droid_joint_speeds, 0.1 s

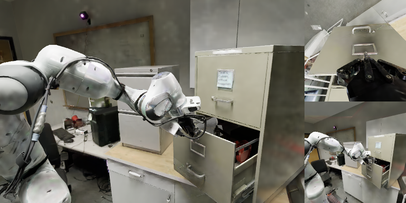R joints -10 -14 -21 -133 -7 150 2, 503 -312 386, 44 -24 -87, 49 87 1, 0. Camera -182 -543 738, 81 54 -24, 54 -84 -4

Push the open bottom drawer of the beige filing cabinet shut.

[0.05, 0.38, -0.04, 0.31, 0.32, 0.18, -0.20, 1.00]
